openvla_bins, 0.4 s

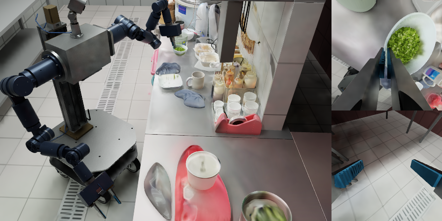R -257 465 1406, 59 80 6, -60 49 -63, 92. L 61 -465 2153, 24 85 47, 76 14 -64, 4. Base. Head 41 31. Camera 1108, 0 -77 -64

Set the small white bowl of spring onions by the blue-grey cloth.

128 128 128 128 128 128 254 107 137 157 127 126 129 0 128 128 129 128 128
